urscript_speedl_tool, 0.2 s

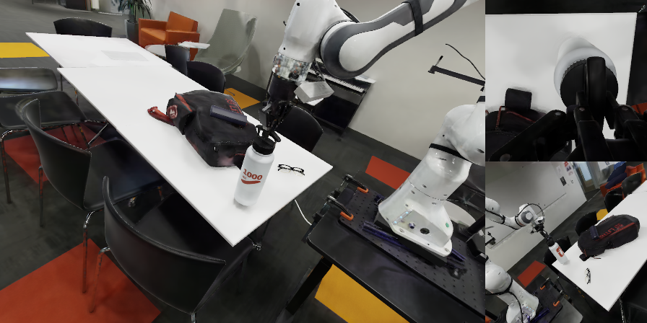R 154 315 625, 0 100 1, -69 1 -73, 17. Camera 624, 14 57 81, 97 -23 0

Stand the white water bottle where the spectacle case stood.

speedl(in_tool([0.003, -0.105, 0.004, 0.00, 0.00, 0.00]), a=5)
rq_move(255)
